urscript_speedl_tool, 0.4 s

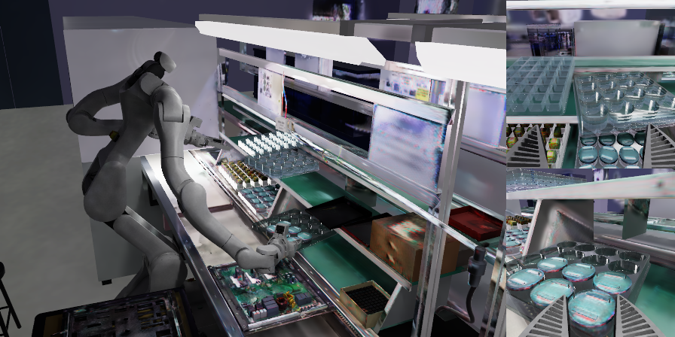R 158 895 1601, 35 29 89, 93 1 -37, 54. L -141 633 2069, 87 34 36, 38 0 -92, 119. Camera 937, 0 34 94, 100 0 0

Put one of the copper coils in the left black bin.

speedl(in_tool([0.000, -0.003, 0.000, 0.02, 0.00, -0.01]), a=5) # right
rq_move(192) # right
speedl(in_tool([0.000, 0.000, 0.000, 0.00, 0.00, 0.00]), a=5) # left
rq_move(2) # left
